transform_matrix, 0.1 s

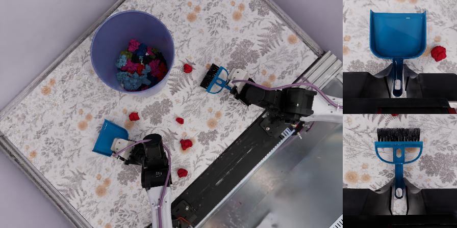R 204 -214 82, 68 12 -72, 25 -96 7, 18. L 317 206 63, 71 35 -61, 43 -90 -2, 21. Camera 271 37 970, 3 -3 -100, -70 -72 0
right matrix: 0.689 0.255 0.678 0.204 0.234 -0.964 0.124 -0.214 0.685 0.073 -0.724 0.082; gripper: 0.018
left matrix: 0.558 0.433 0.708 0.317 0.249 -0.901 0.355 0.206 0.792 -0.022 -0.611 0.063; gripper: 0.021

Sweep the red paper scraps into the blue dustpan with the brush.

right matrix: 0.689 0.255 0.678 0.204 0.234 -0.964 0.125 -0.214 0.686 0.073 -0.724 0.082; gripper: 0.000
left matrix: 0.536 0.440 0.720 0.322 0.255 -0.898 0.359 0.206 0.805 -0.009 -0.593 0.069; gripper: 0.000
